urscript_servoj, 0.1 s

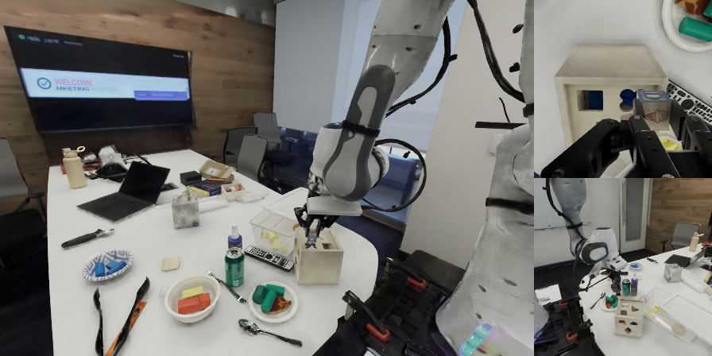R joints 21 13 -22 -160 -8 181 44, 413 -15 207, 15 -7 -99, 60 80 4, 29. Camera 40 505 609, 71 -62 -34, -65 -76 3
servoj([0.3688, 0.2230, -0.3892, -2.7876, -0.1337, 3.1526, 0.7641])
rq_move(171)

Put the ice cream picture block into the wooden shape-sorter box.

servoj([0.2734, 0.2033, -0.4147, -2.8410, -0.1758, 3.2303, 0.6945])
rq_move(255)
